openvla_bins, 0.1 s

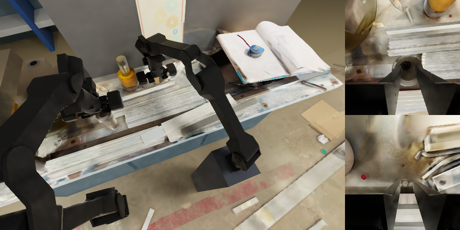R -78 -168 757, -5 37 93, 93 -33 18, 22. L -265 -17 545, -10 16 98, 96 -26 13, 24. Camera 597, 0 -49 -87

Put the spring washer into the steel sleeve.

128 128 129 128 128 128 55 130 125 115 126 128 120 70
